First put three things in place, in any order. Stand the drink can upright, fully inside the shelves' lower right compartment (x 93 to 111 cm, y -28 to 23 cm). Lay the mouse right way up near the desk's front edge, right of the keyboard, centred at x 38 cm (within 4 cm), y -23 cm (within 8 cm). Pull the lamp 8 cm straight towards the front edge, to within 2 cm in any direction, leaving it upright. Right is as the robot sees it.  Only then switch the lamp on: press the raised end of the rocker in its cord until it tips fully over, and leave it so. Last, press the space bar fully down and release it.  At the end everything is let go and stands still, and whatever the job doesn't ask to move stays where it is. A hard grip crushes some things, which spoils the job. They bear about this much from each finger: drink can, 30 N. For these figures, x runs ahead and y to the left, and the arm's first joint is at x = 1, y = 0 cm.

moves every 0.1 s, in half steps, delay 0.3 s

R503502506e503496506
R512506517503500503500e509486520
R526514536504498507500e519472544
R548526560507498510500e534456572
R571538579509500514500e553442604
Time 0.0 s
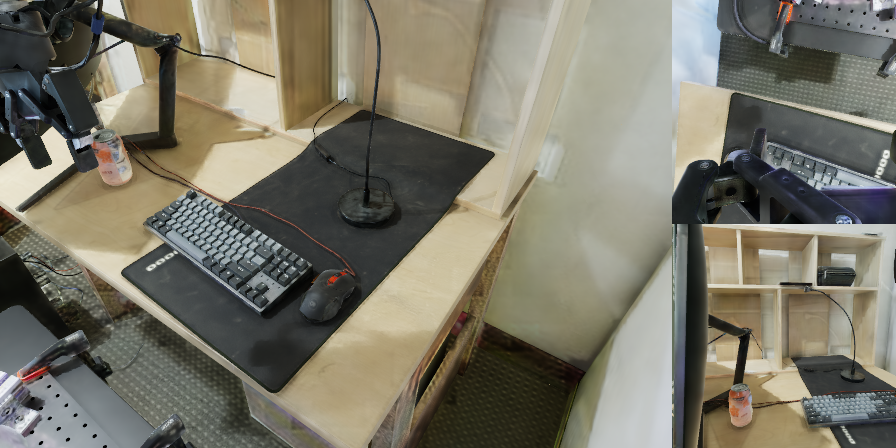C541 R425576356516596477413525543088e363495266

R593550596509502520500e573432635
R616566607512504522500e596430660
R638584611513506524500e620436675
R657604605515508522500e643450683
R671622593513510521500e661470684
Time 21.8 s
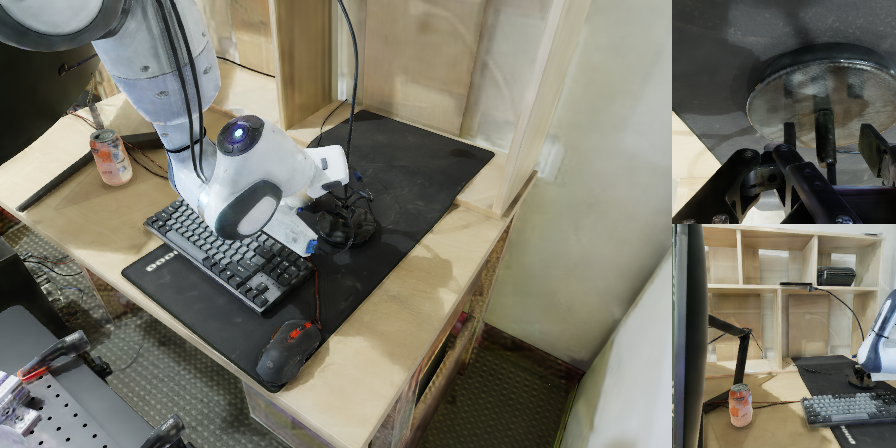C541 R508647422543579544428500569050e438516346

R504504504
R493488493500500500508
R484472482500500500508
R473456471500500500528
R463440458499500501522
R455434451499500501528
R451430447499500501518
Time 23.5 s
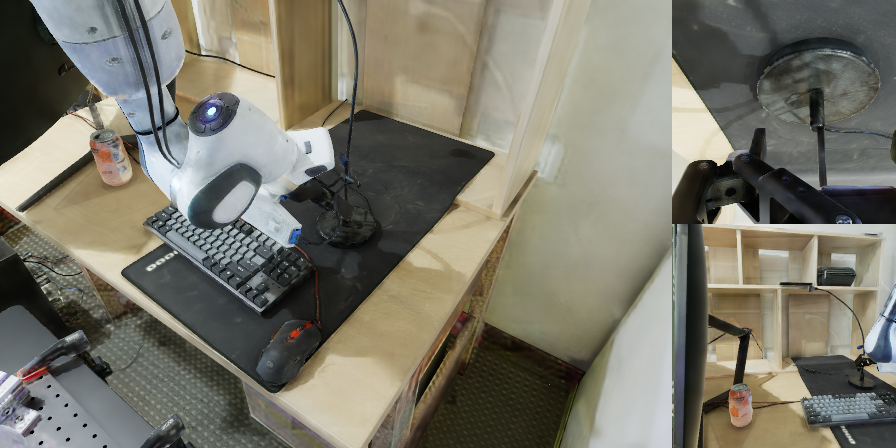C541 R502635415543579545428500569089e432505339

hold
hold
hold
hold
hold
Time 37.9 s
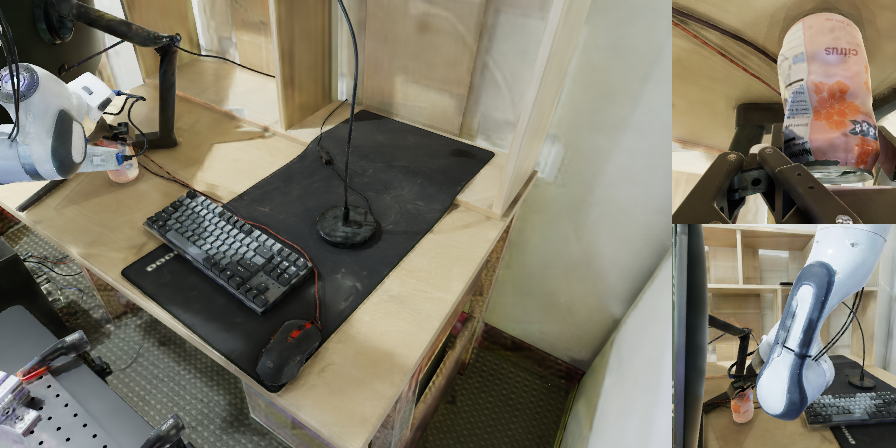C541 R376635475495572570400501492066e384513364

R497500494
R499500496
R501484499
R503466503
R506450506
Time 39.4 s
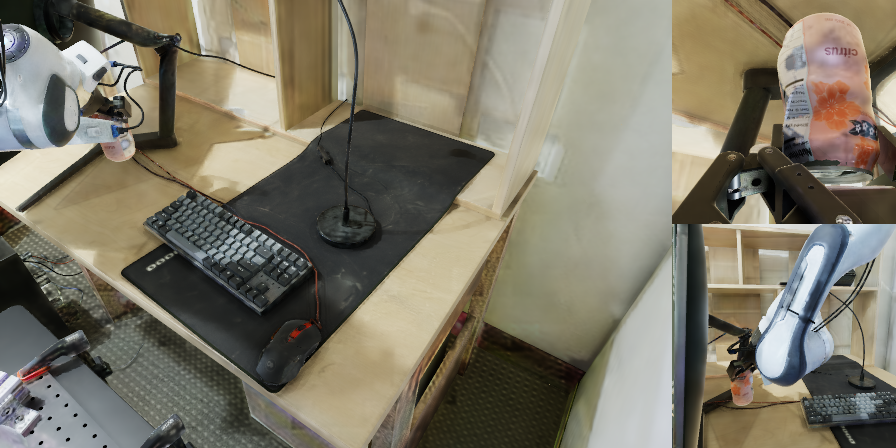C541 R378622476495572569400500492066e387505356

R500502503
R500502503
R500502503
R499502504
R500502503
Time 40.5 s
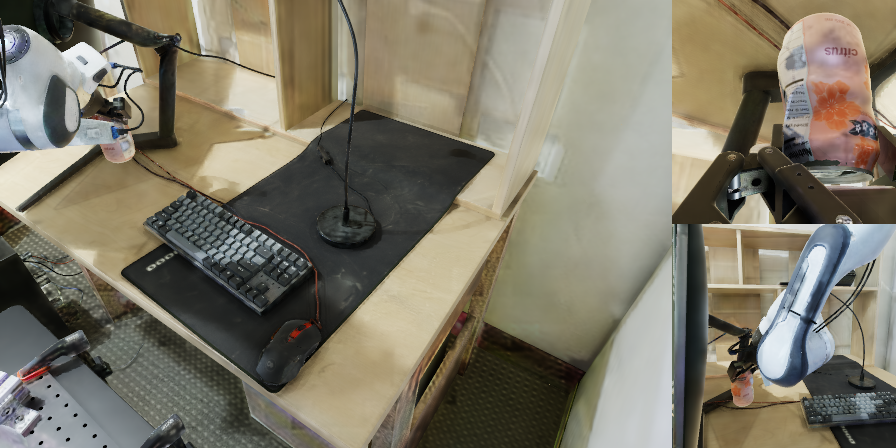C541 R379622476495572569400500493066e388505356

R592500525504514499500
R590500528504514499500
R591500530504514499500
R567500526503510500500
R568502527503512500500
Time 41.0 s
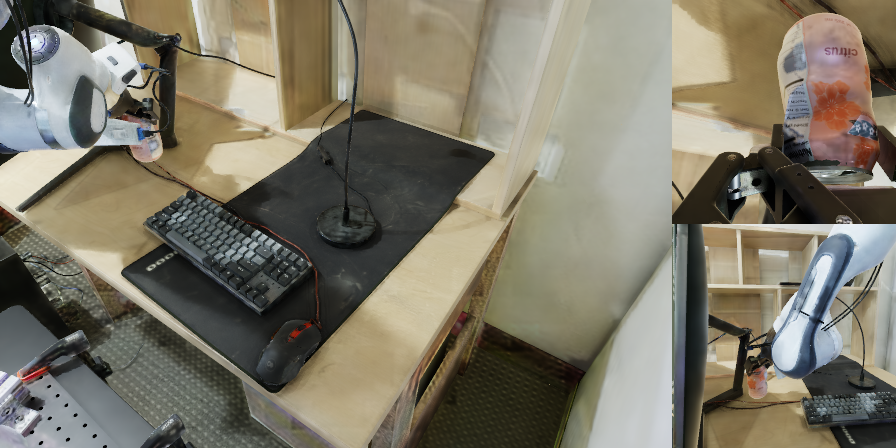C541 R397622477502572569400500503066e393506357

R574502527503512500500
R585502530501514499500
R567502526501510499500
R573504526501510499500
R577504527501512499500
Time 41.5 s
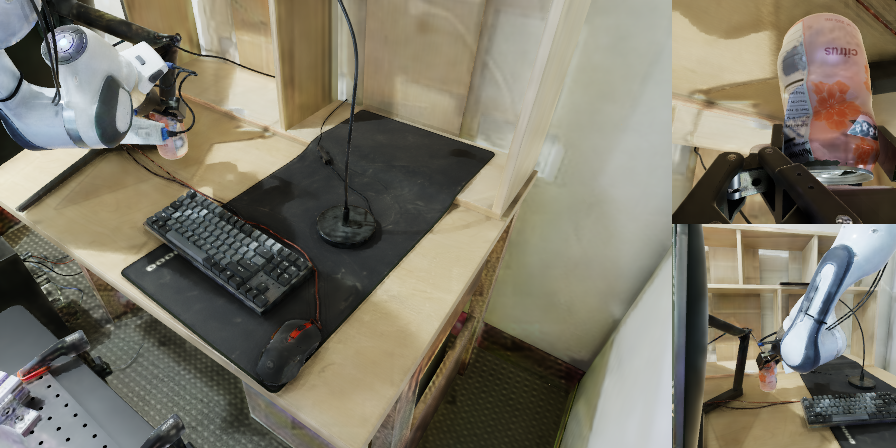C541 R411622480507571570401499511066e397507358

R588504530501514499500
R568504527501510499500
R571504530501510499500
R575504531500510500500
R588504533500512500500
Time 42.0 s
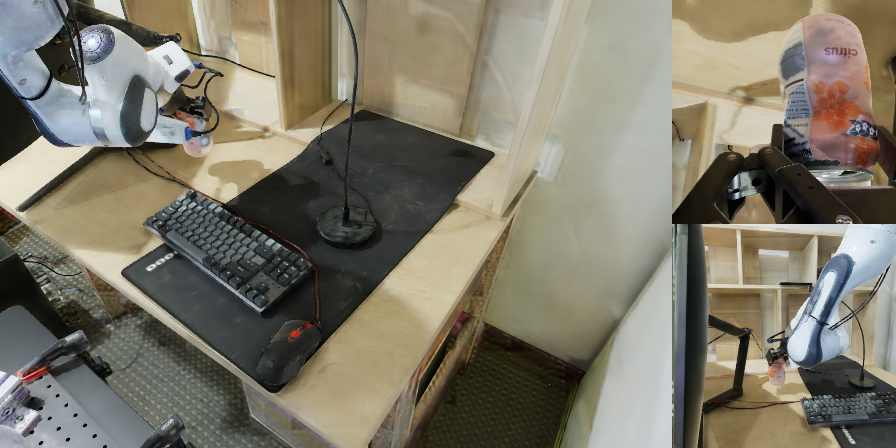C541 R426622482513570570402500519066e402509360

R568502530500508500500
R571502530501508499500
R573504531501510499500
R583504535500512500500
R563504533500508500500
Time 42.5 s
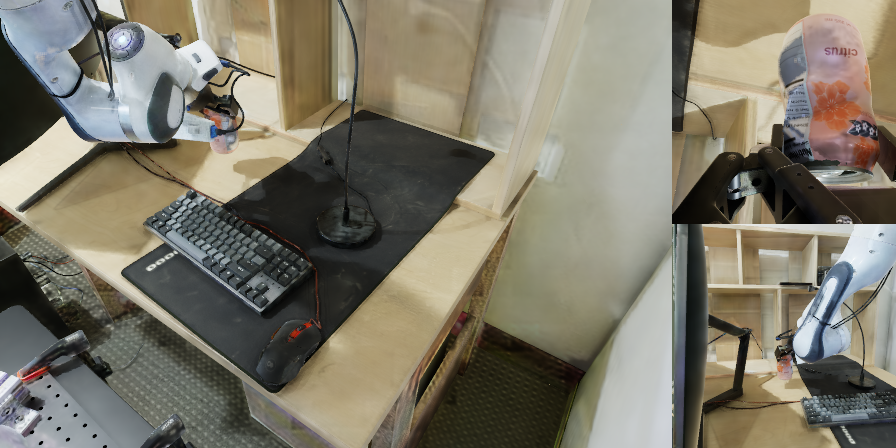C541 R440622484518570569403500525066e407512361

R570504534501508499500
R574504536501508499500
R584506537501510499500
R566506533500508500500
R568506536503508500500
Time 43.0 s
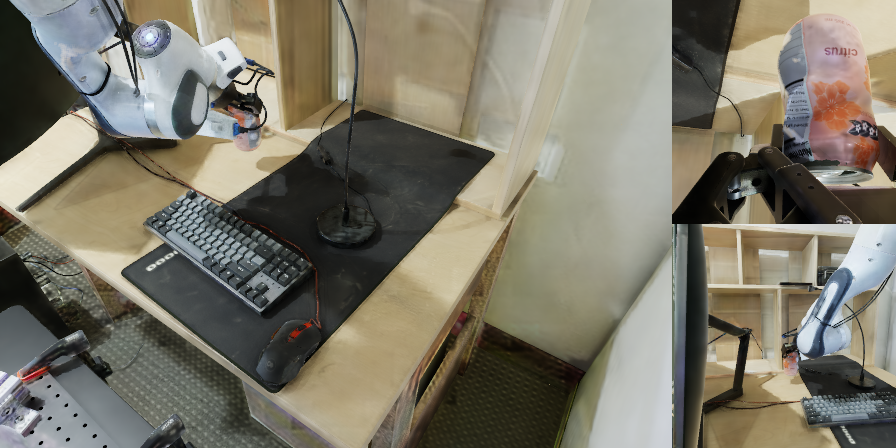C541 R453622487523570568405500531066e411516362

R573506537503508500500
R583506541503510500500
R564504537501506501500
R567504540503506500500
R570504543503506500500
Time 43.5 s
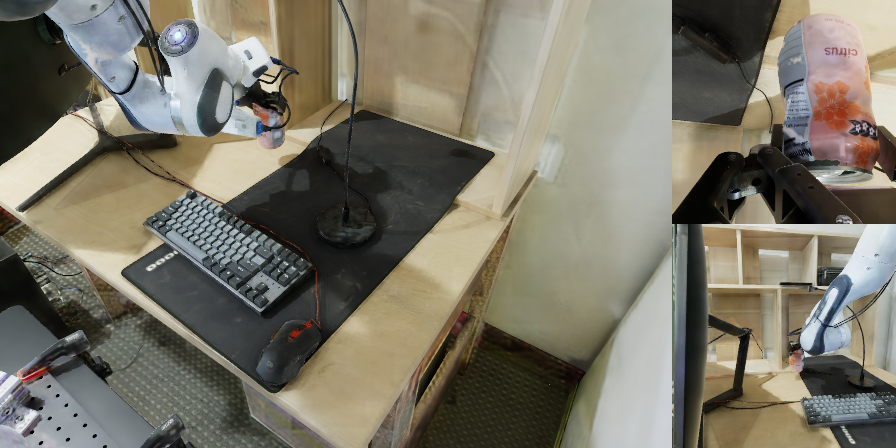C541 R468622490527569567407500538066e416520364

R583506547501508499500
R563506541
R567506543501506499500
R571508544503506500500
R581508545503506500500
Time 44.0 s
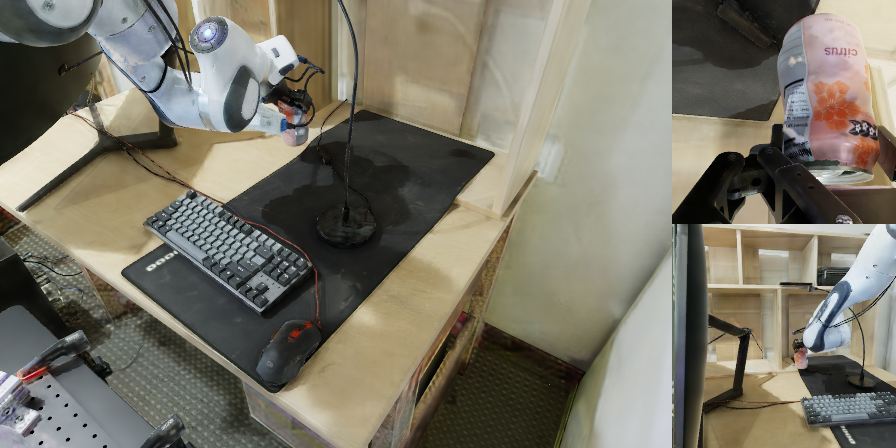C541 R482622493531569566410500543066e422526365

R591508549503508500500
R597510549503508497500
R581508548503506497500
R577512553504504499500
R572512553504504499500
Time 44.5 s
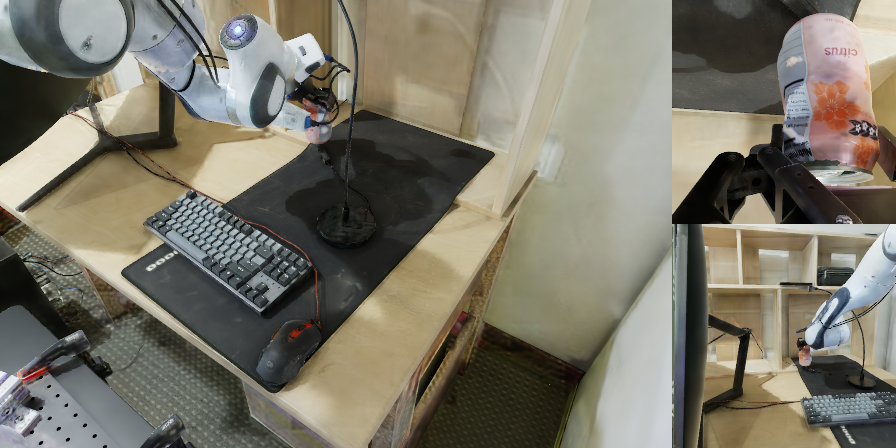C541 R497623497535569564412500548066e427535367

R559510549
R554512544
R543512542503500497500
R537512539
R529508536
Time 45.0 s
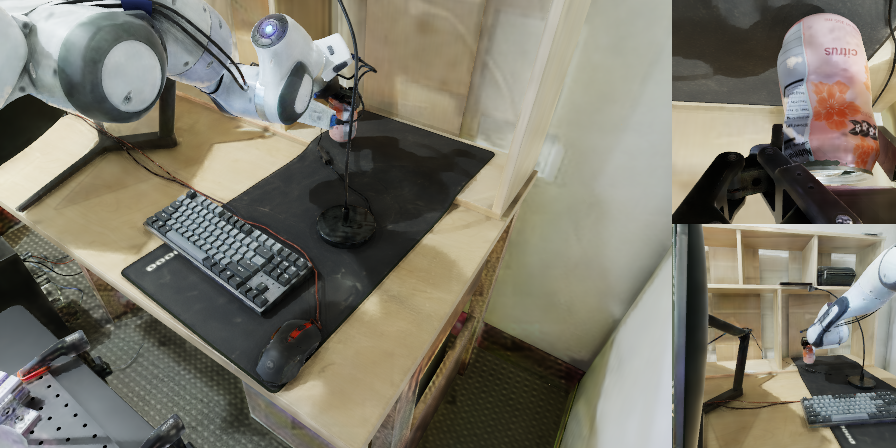C541 R510624501538568562415500552066e432547368

R522510532
R516510529503498497500
R513510527
R510510527
R505512524
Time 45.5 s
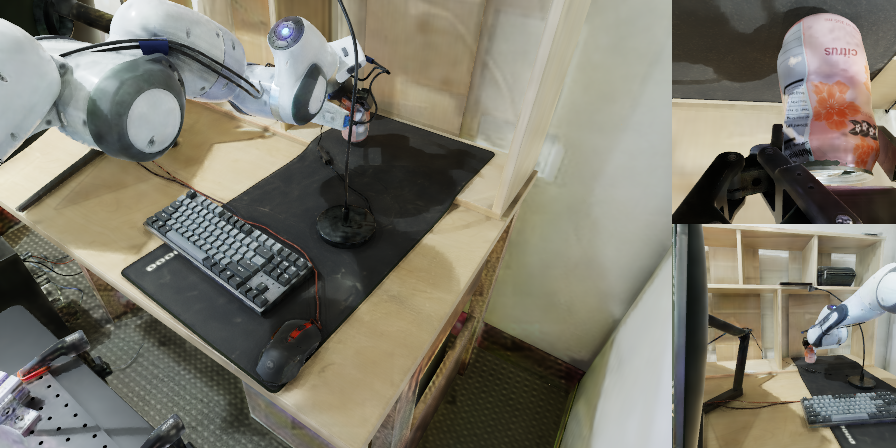C541 R517626503539568562416500554066e434558369

R500514523
R495510520
R490506519504496499500
R488502519
R486502517
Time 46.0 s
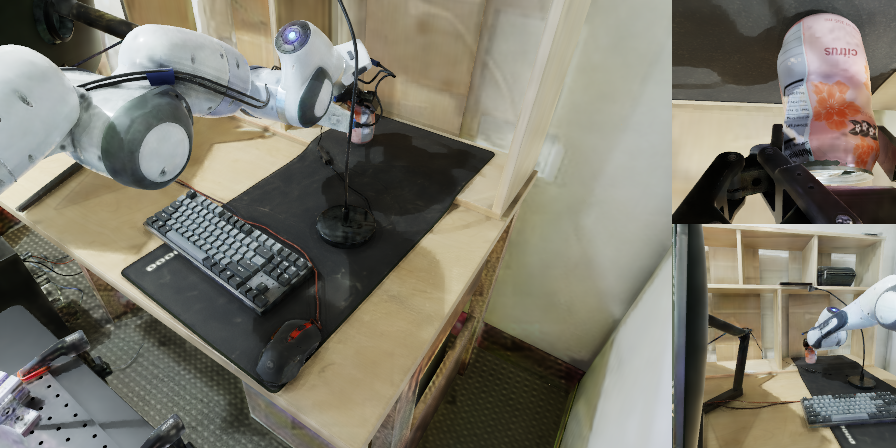C541 R520628505540568561416500555066e434567369

R485502516
R485502516
R485502513
R486502512
R490500507
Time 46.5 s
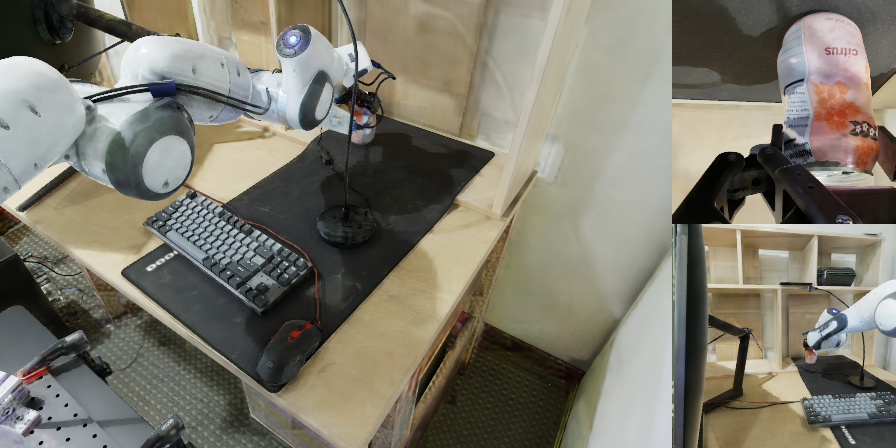C541 R520629505540567562416500554066e434570369

hold
hold
R504500496
R504500496
R504500496
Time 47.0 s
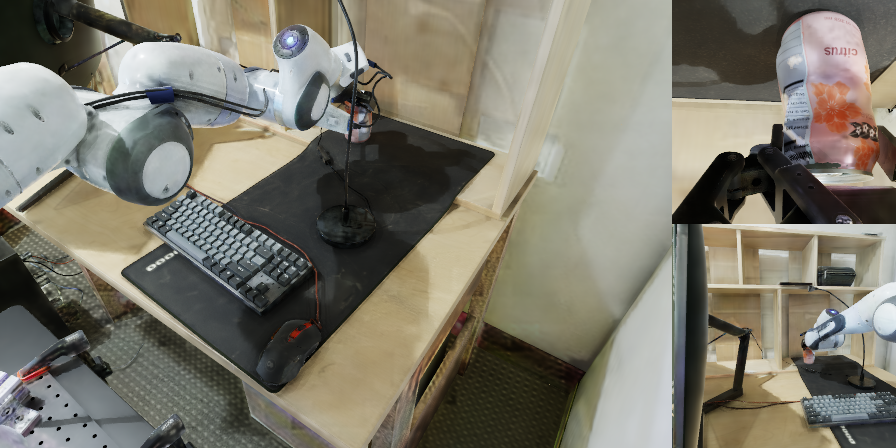C541 R518629507539567563415500553066e433572369

R504500496
R504500496
R503500497
hold
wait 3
R500500500497500500523
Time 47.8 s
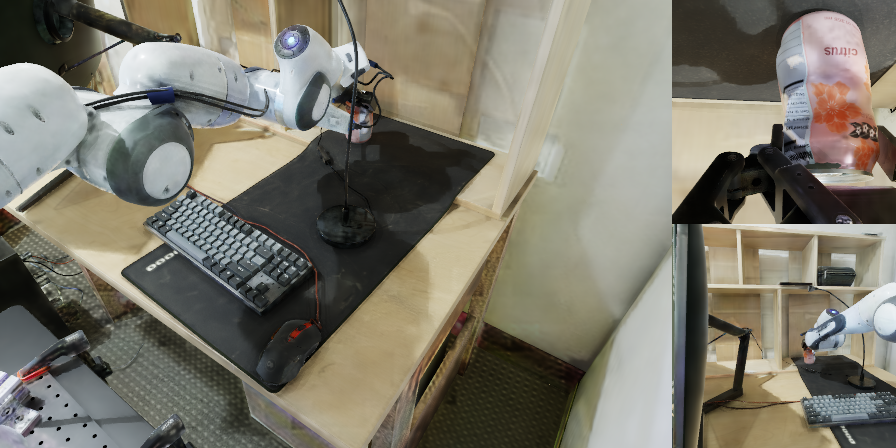C541 R518629507539567563415500553066e433572369

R500500500499500499523
R500500500499500499520
R500496500500500500511
hold
hold
hold
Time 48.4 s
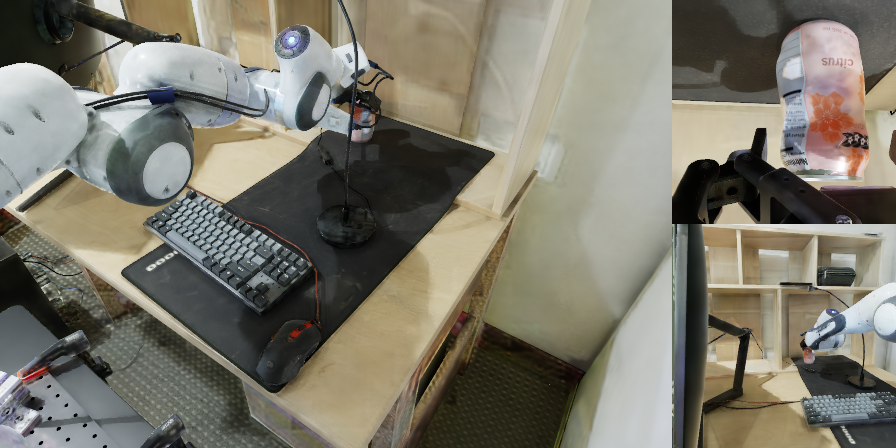C541 R518629507539567563415500553088e433572369

hold
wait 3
R491500489496500501500
R484500476490500504500
R472496459485498507500
R465490447482498510500
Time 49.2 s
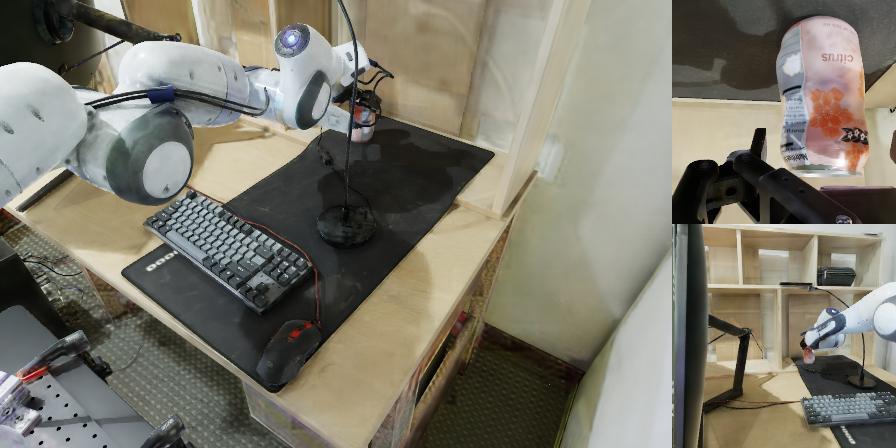C541 R518629507539567563415500553088e433569369

R459492438476494507500
R455498434472488506500
R454510439466480501500
R452520443462474496500
R453526454463468492500
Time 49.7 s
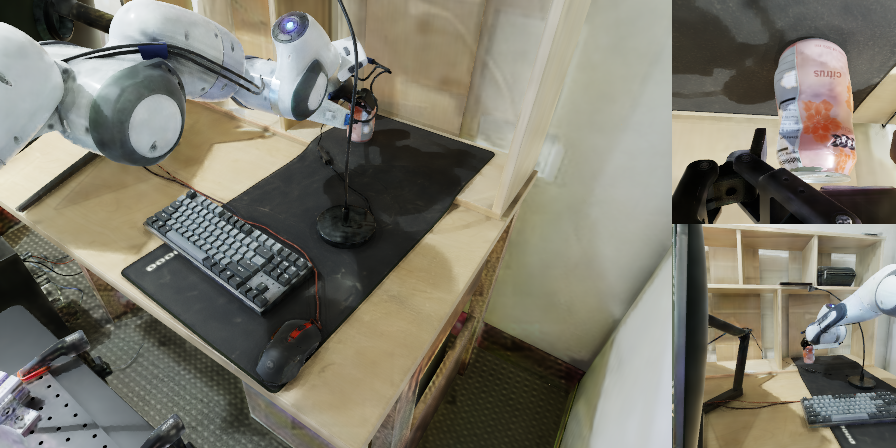C541 R514628501535575557414502551088e433556369

R451528464463462489500
R451530472463460489500
R453528477464460488500
R456526479464460488500
R457524481464458488500
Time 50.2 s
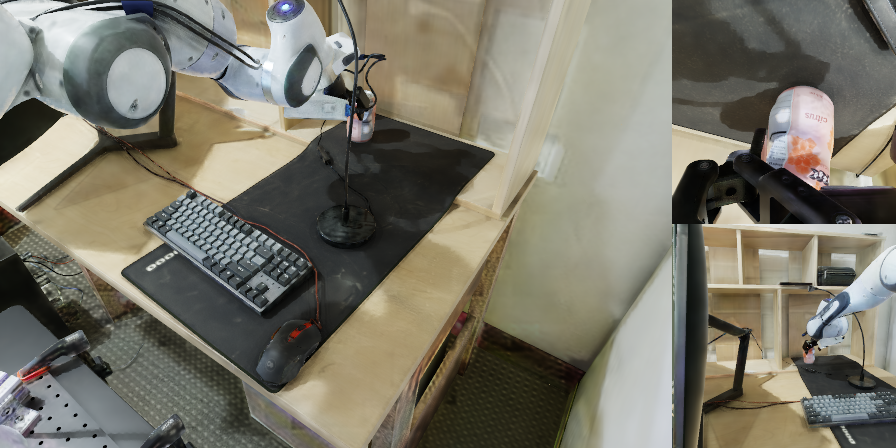C541 R507632493530585544407516532088e432546368

R459524482464458488500
R460522484466458486500
R463520486464460485500
R466520489469462486500
R476512496477472489500
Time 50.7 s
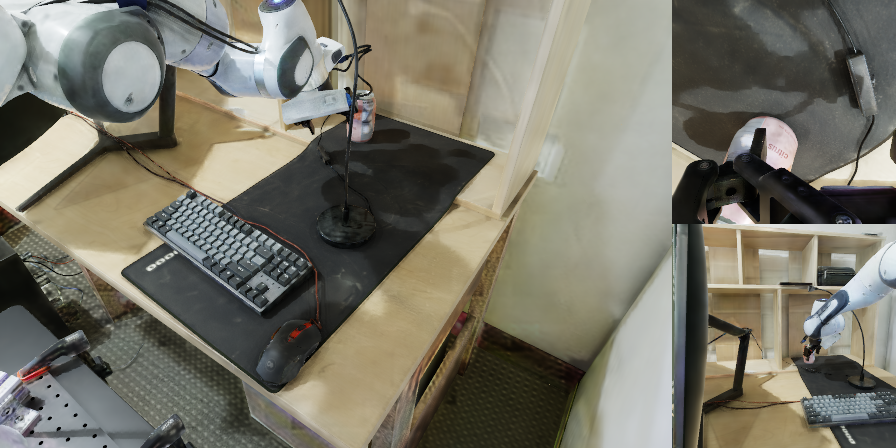C541 R500637489527591530404528502088e431544368

R482510499480476489500
R490508499483478489500
R490508499483480489500
R493506502486482492500
R492506503486482492500
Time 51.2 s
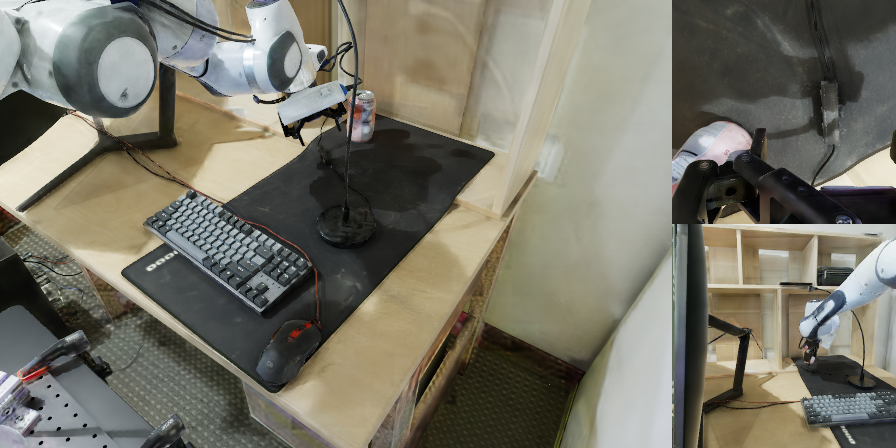C541 R495640485528594520408532478088e428544369

R493506504487482490500
R494508506487484490500
R497506509491490492500
R502504510496494493500
R506502514500498494500
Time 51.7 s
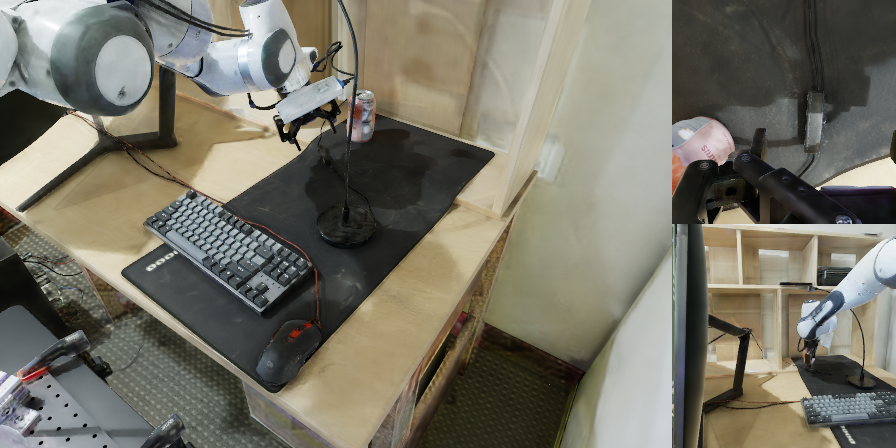C541 R492642484529595515412532465088e427544370

R507502513
R507502513
R507502513
R506504514
R503506511
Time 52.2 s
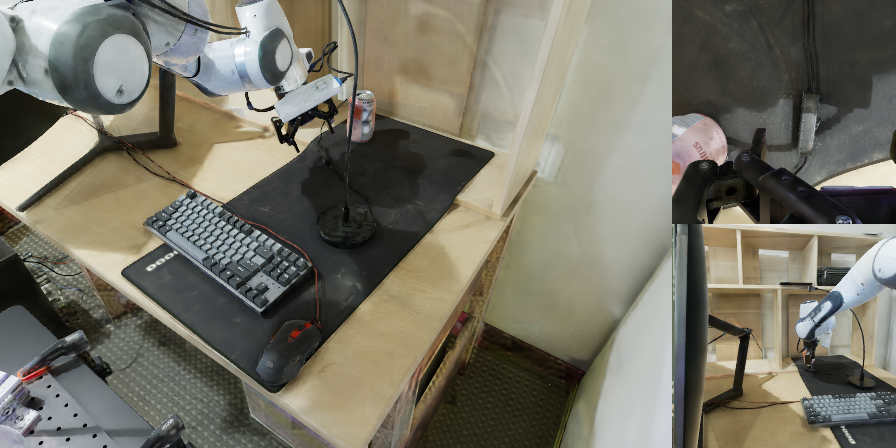C541 R492642483530595513413533463088e426544371

R503506508
R501506504
hold
hold
hold
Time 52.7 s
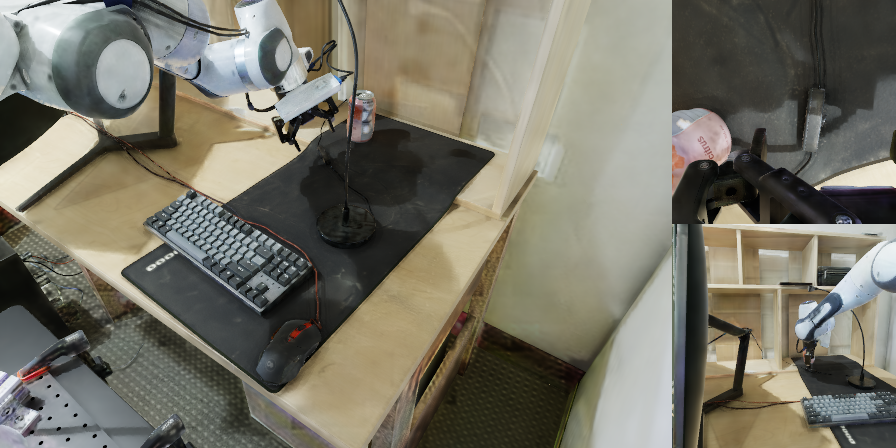C541 R492642485531594514414534462088e426546371

hold
hold
hold
hold
R503510497499500501485
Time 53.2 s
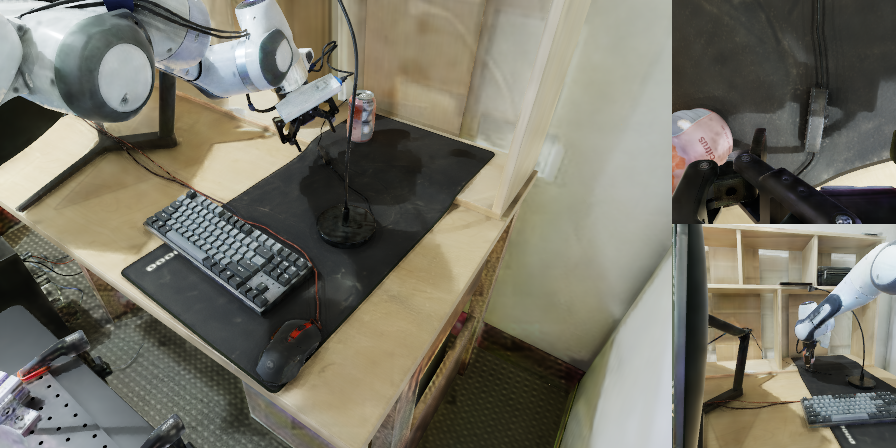C541 R492643485531594514414534463088e426547371

R508520497497502503485
R514534500497502506460
R520544503499504504465
R521550507500502506467
R521552510502502507475
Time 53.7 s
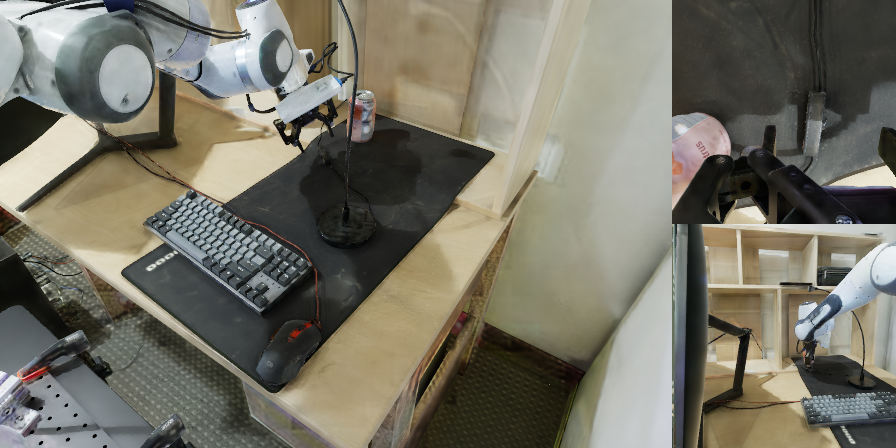C541 R493644484531594512413533463073e427549372

R517544514503500506486
R513536515504500507500
R507522515504498507500
R504512513504496507500
R500506511503496506500
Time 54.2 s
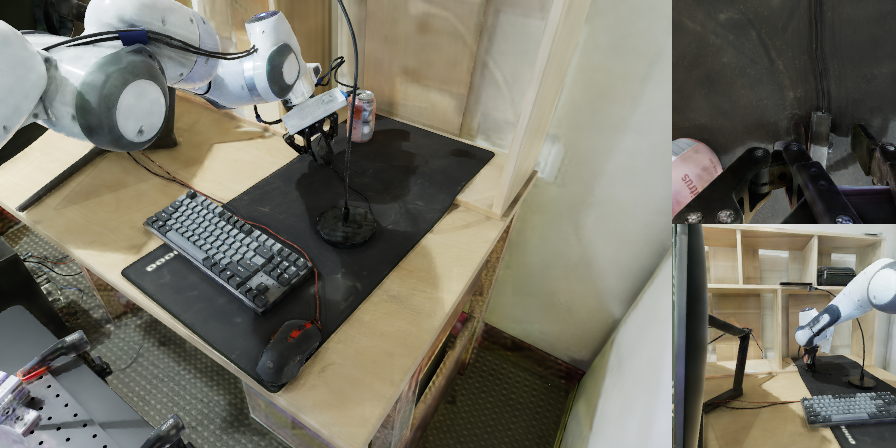C541 R496652484531595509412532465041e428557372

R497504509503496506500
R496504507503496506460
R496504507503496506460
R497504506503496506462
R499504504501498504473
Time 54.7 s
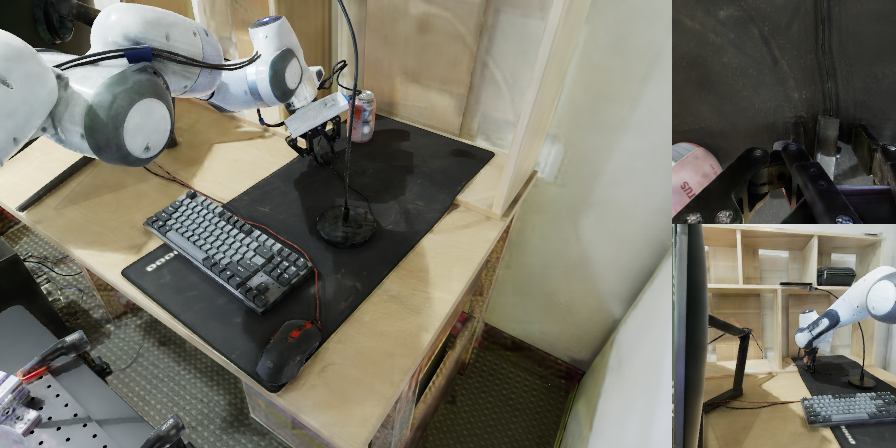C541 R497653485531595510412532466038e428562373

R501502501503498503482
R500502500501500501484
R500502500501500501484
R500502500501500501484
hold
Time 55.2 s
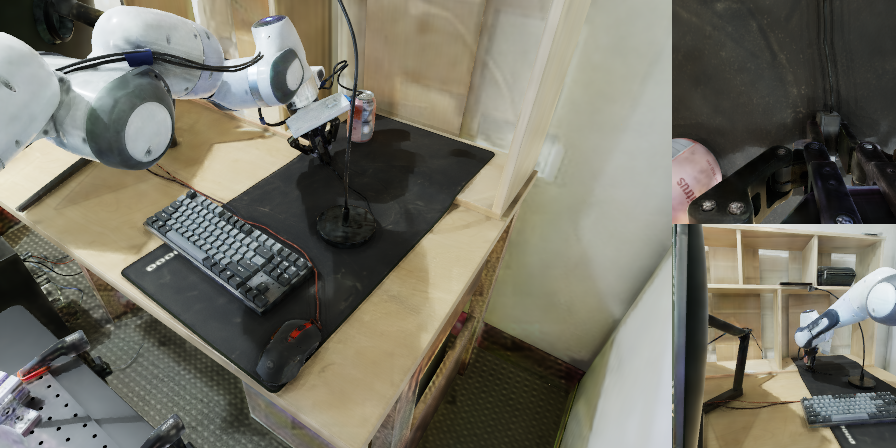C541 R496653485529595511412531464016e428563373

hold
hold
hold
R500502500501500499524
R500502500501500499524
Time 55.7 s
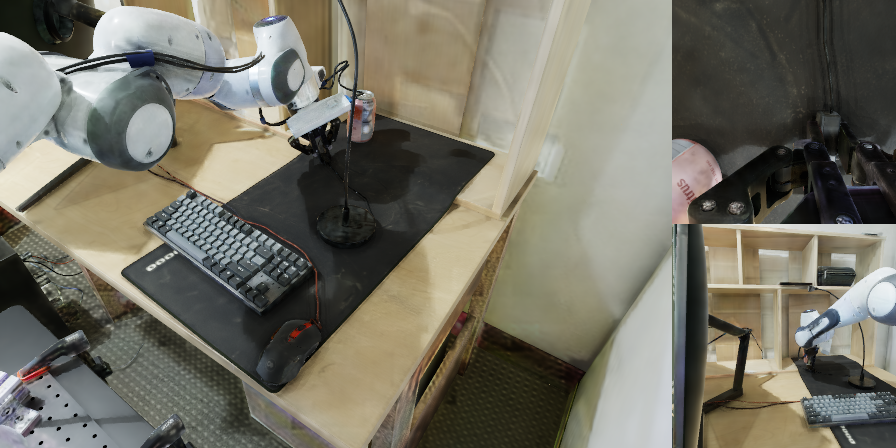C541 R496653485528595511411530465016e428563372

R500502500501500499524
R499502499500500500515
R497502497497500500505
R496502496
R496502496
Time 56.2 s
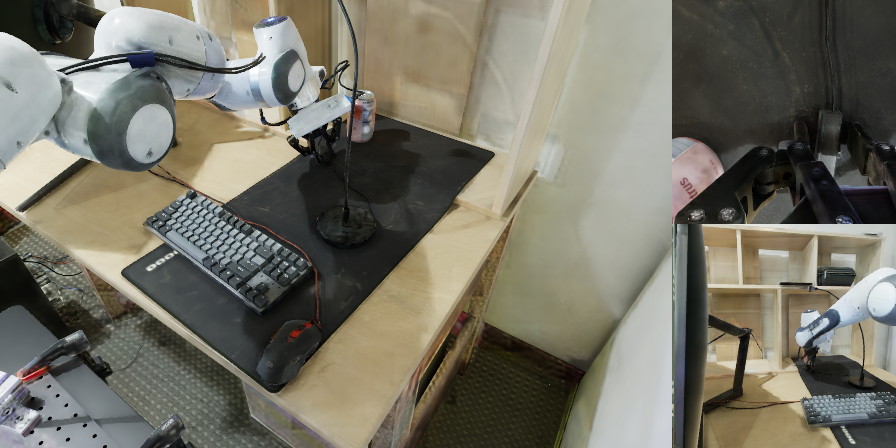C541 R497653486528595512412531465040e428563372

R496502496
R496502496
R496502496
R496502496
R496502496
R490484493
R486464492
R481446490
R483426489
R491430489
R498442487
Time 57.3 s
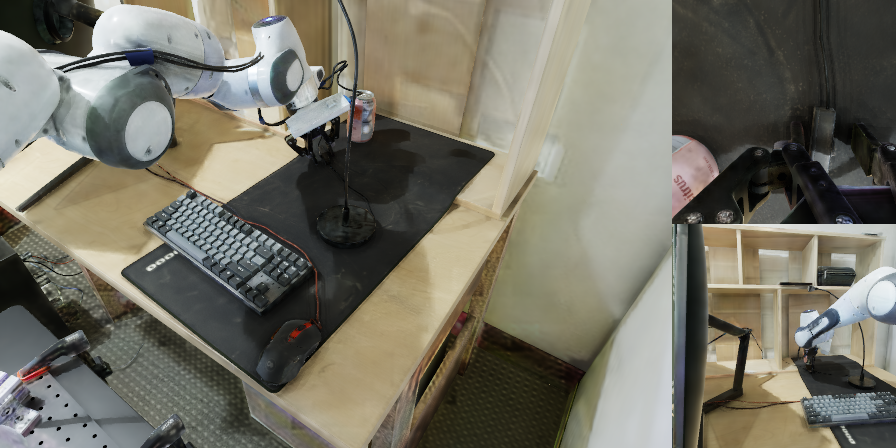C541 R495653485528595511412530464040e428560372

R503460489
R505474489
R507480493
R510478496503504497500
R511478497503504497500
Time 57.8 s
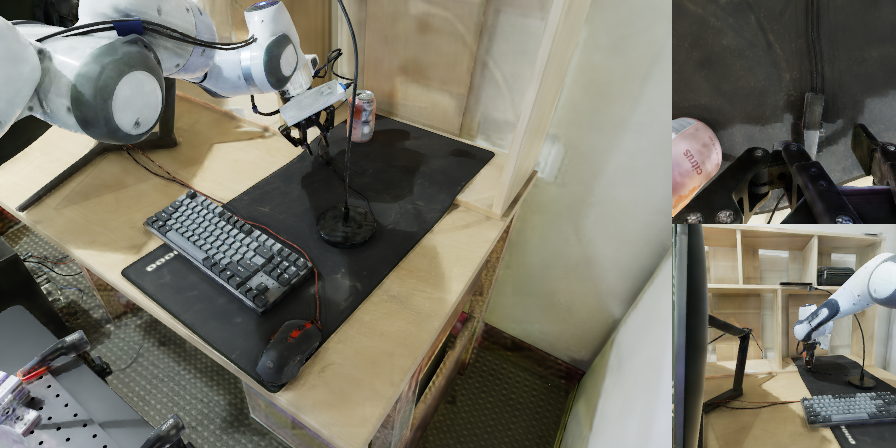C541 R492646485527596510412529462040e427553372

R511480500
R508488500
R506496503
R503504503
R501506504
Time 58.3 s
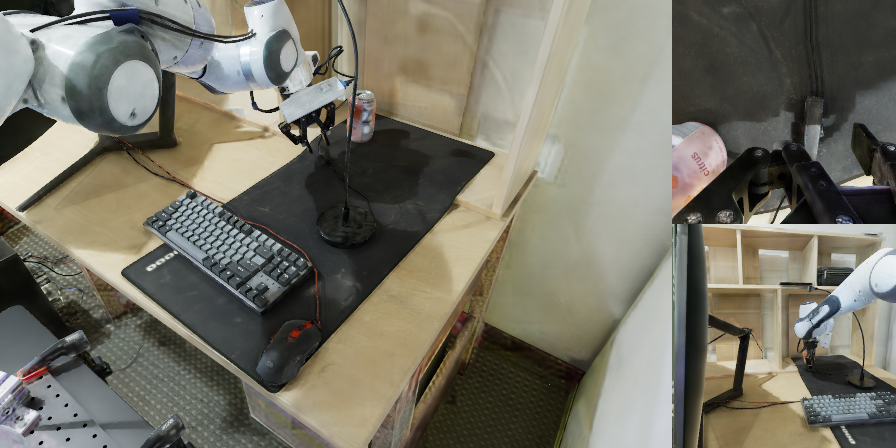C541 R493643484528596510411530464040e427550372

R500506503
R501502504
R501502504
R501502504
R501502504
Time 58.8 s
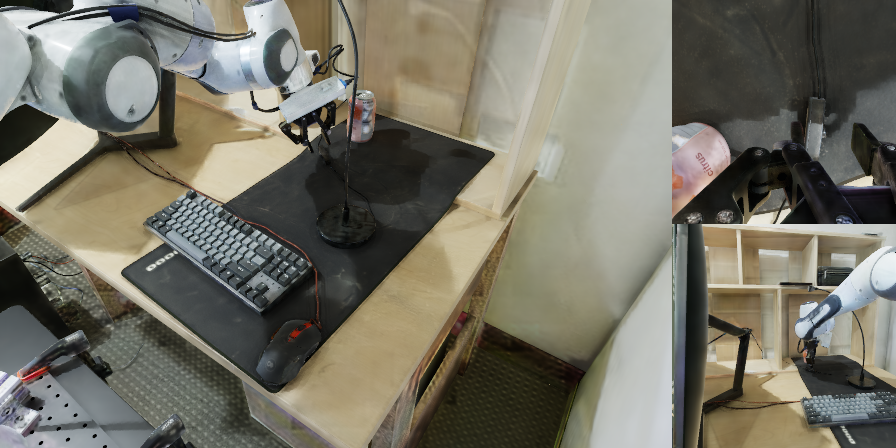C541 R493644484528595511412530464040e427549371

R501502504
R501502504
R501502504
R499500504e500500500
R490500502501496501500e499490499
R477498498500494503500e494476497
R460496489497488506500e490458493
R442492477494484509500e484434490
R424486463492480511500e480410483
R410478446490478513500e473388476
R398472427488476516500e468370467
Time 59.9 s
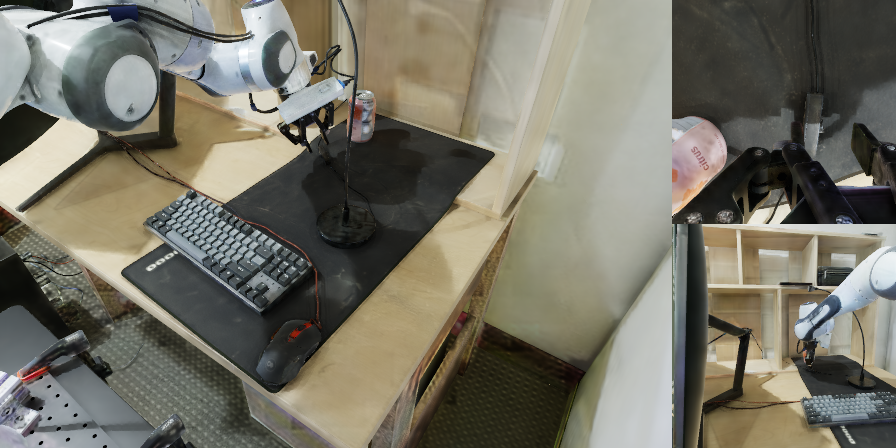C541 R491645485528595512413530462040e426547371

R390470407488474516500e463358458
R382468389486474517500e457350447
R376470369486474517500e454346436
R373470352486474517500e449346426
R372470337488474516500e445348416
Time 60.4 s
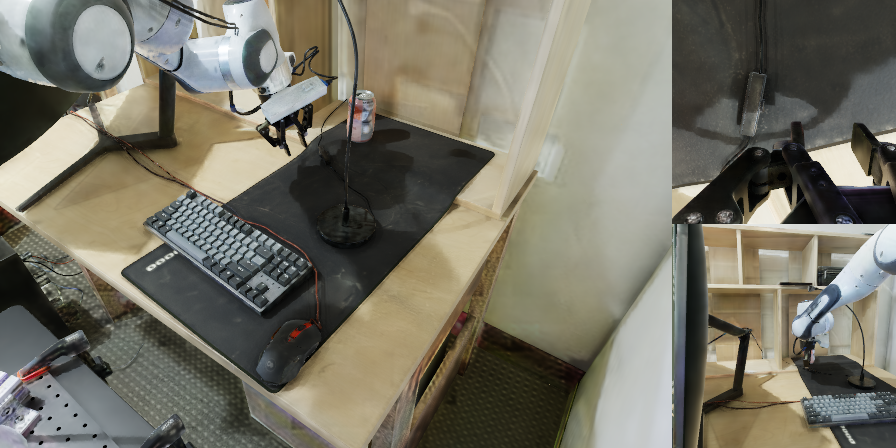C541 R476643478520597511417523449040e422534368

R370472324489474517500e442354408
R371472314490476516500e440362401
R375474310490476516500e440372395
R382476308492478514500e442384391
R390478312493480513500e443396392
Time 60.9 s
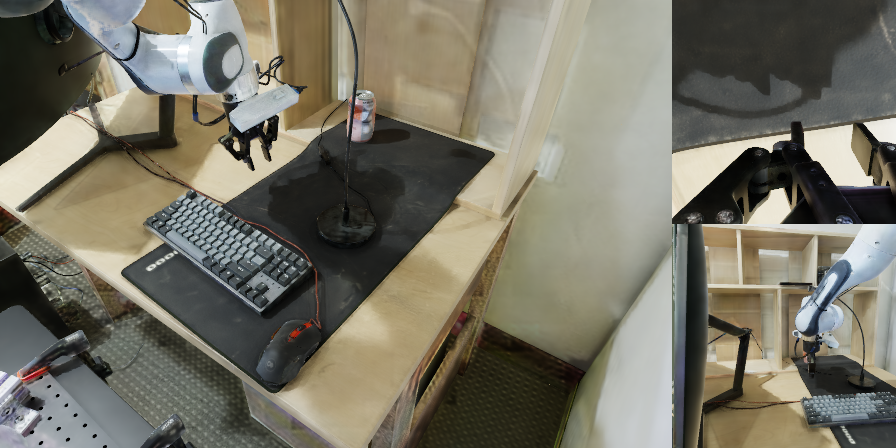C541 R456641457511599506424512436040e415514359

R398480321495482511500e447408393
R407482332496484510500e450420399
R417484350496486510500e455432406
R430484371497488509500e462444416
R445484396499490507500e469456428
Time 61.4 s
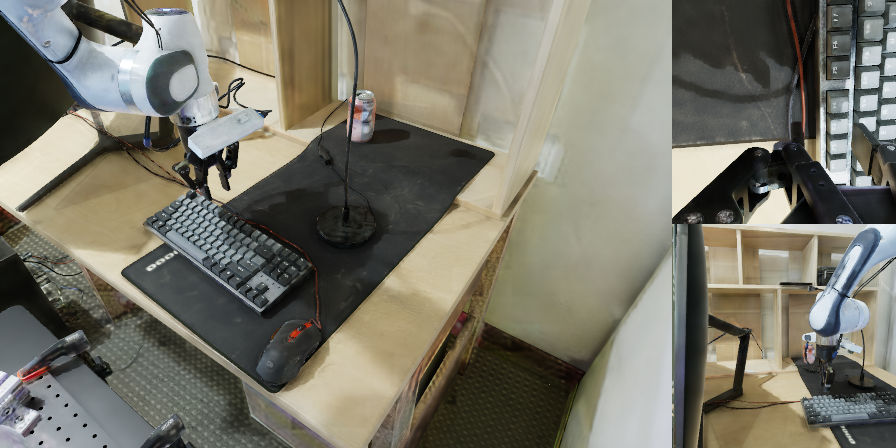C541 R439641428504600501431503427040e407499345

R459486424500492506500e476468444
R470486451501494504500e481476459
R478488471503496503500
R483490480
R484490485
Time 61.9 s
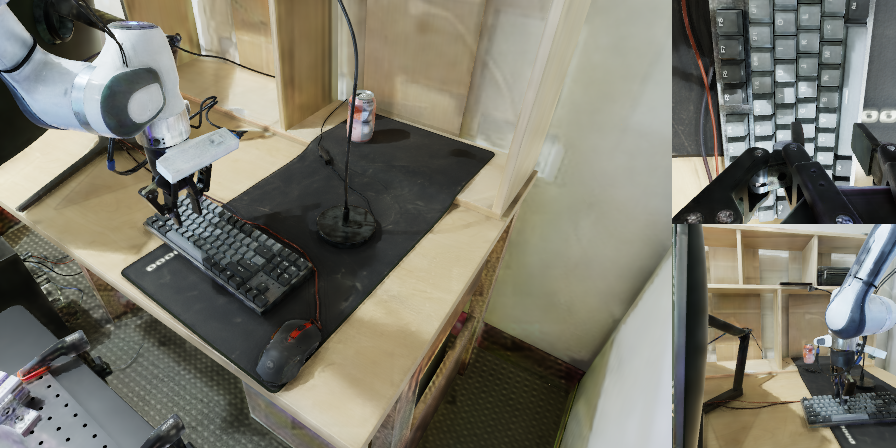C541 R431640412501600499434500425040e403492336

R486492486
R486492486
R490492487
R493492490
R497494494
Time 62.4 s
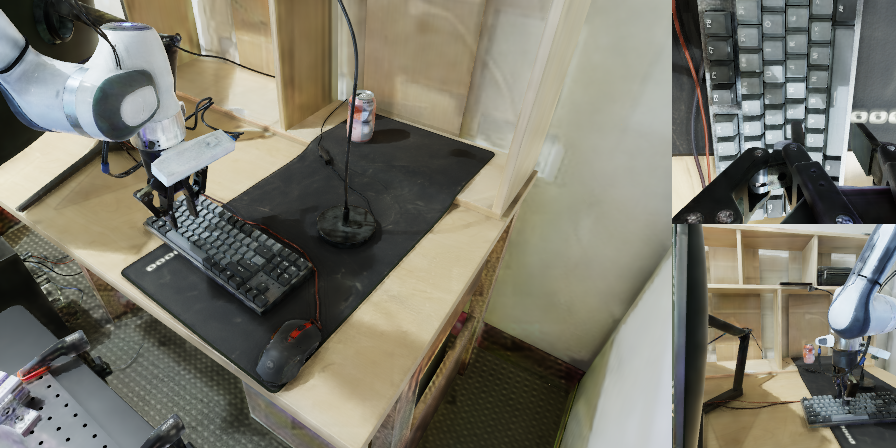C541 R430640411501600500435500424040e402491334

hold
hold
hold
R500504503
R500504503
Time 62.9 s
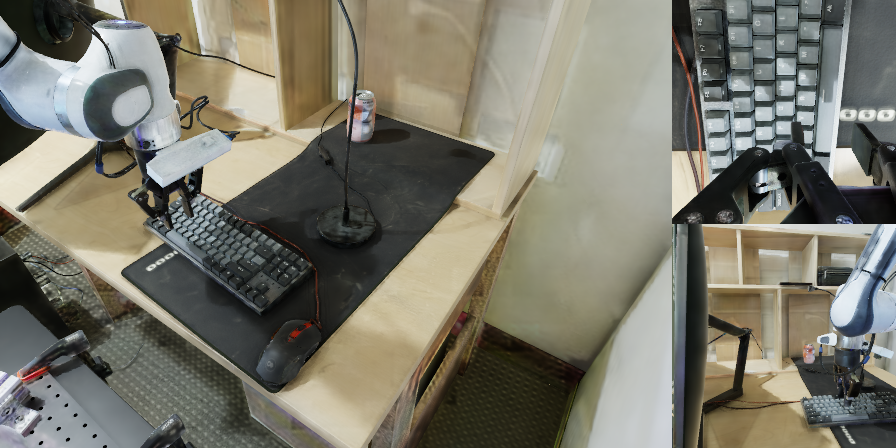C541 R429638409500600500435500424040e401490332

R500504503
R500504503
R500504503
R501504501
R501504501
R506516494499500501460
R510528484499500501460
R514540480500500500463
R515544479500500500474
R512542479500500500484
R510528487500500500494
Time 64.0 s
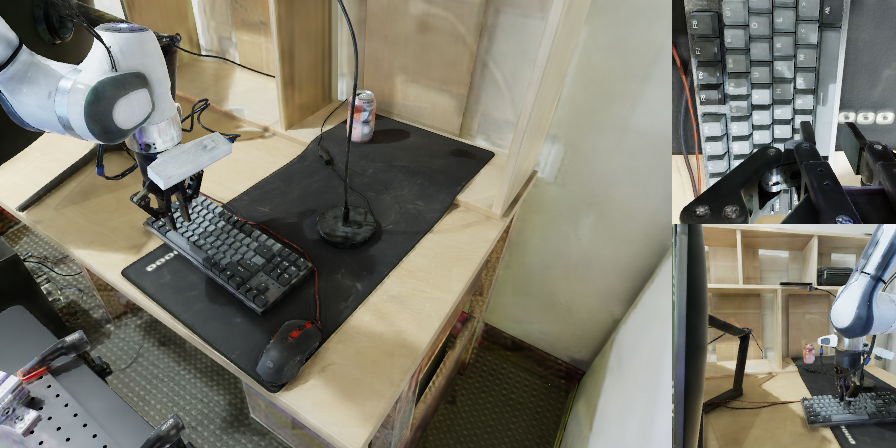C541 R430641408500600500435500424017e402491334

R508524491
R507520496
R507520496
R506520494
R507520496
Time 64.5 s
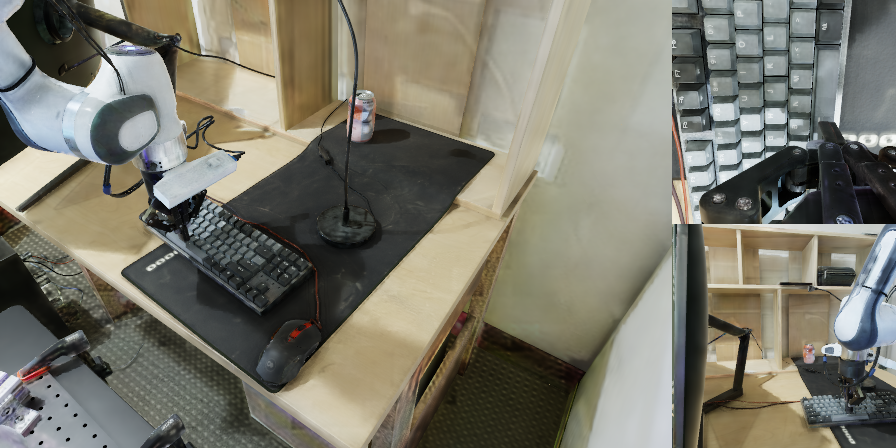C541 R431647406500600499435499424001e404493337

R507520496
R506516497
R506512497
R504510496
R504510496
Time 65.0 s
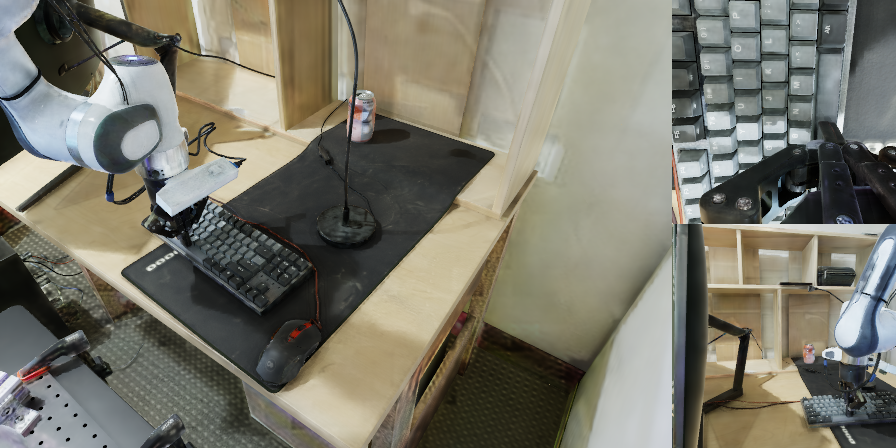C541 R431650405500600500435500424001e404494339

R504510496
R504510496
R501510496
R500510494
R499510496
R499510496
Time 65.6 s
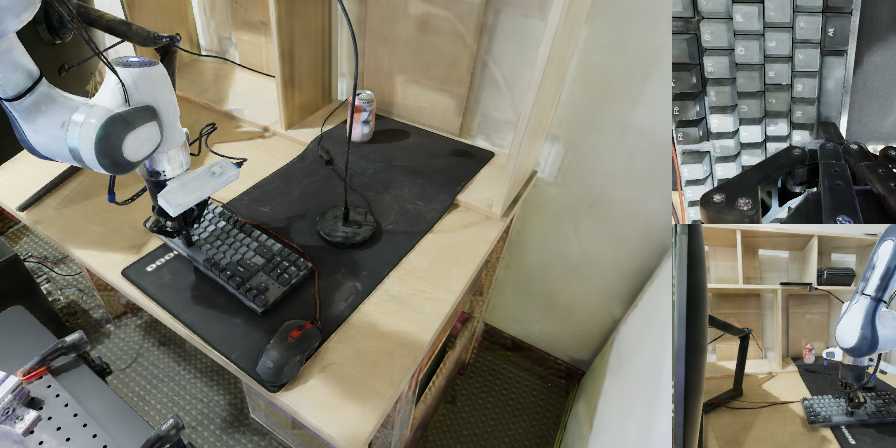C541 R432650405500600500435500424001e404494339

R499510496
R499510496
R499510496
R499510496
R499486496
R499462496
R497432492499500501540
R494402489499500501540
R486380483500500500540
R480370475500500500540
R473372465500500500540
R467378457499500501540
R467392457499500501540
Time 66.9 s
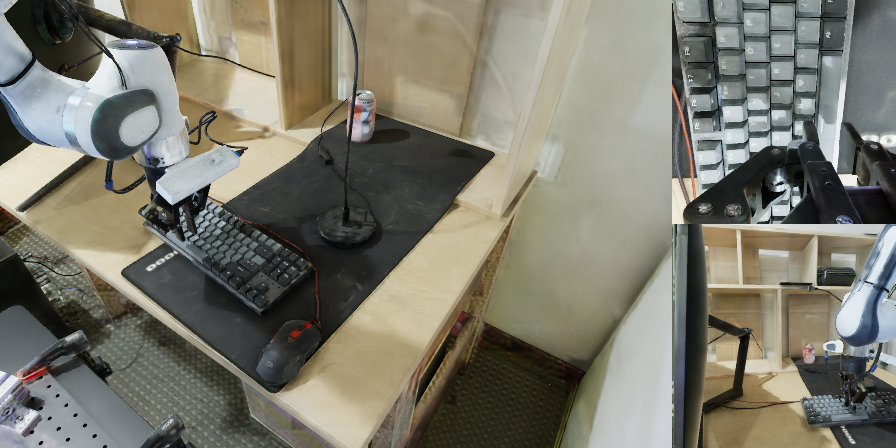C541 R432640406500600500435500424032e402490332

R467406460497500500537
R473430468499500499527
R478452476499502499518
R483468480497502500508
R486476483
